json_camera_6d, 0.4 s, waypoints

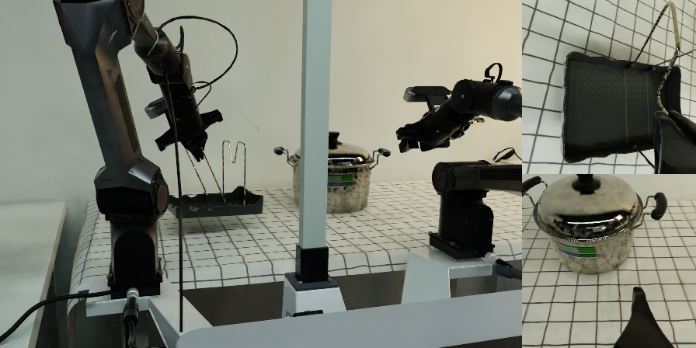R 336 -62 1044, -20 34 92, 97 -4 23, 44. L -136 -43 1018, 13 67 73, 84 -47 28, 3. Camera 326, 1 -98 -19
{"right": {"position": [0.336, -0.062, 1.044], "rotation": [-0.116, -0.941, 0.320, 0.972, -0.041, 0.230], "gripper": 0.044}, "left": {"position": [-0.136, -0.043, 1.018], "rotation": [-0.529, -0.572, 0.627, 0.838, -0.468, 0.280], "gripper": 0.003}}

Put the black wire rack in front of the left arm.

{"right": {"position": [0.336, -0.062, 1.045], "rotation": [-0.116, -0.940, 0.320, 0.973, -0.042, 0.229], "gripper": 0.044}, "left": {"position": [-0.199, -0.057, 1.092], "rotation": [-0.460, -0.576, 0.676, 0.864, -0.464, 0.192], "gripper": 0.000}}
